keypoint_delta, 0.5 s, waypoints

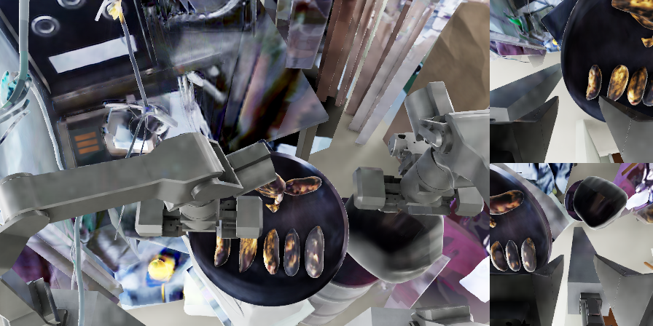R 255 691 275, -5 100 2, 100 5 -5, 38. L -72 710 244, -6 100 4, 100 6 0, 50. Camera 810, 0 89 46, 100 0 0

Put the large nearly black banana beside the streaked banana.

R501500500 L487481501506501500497500502
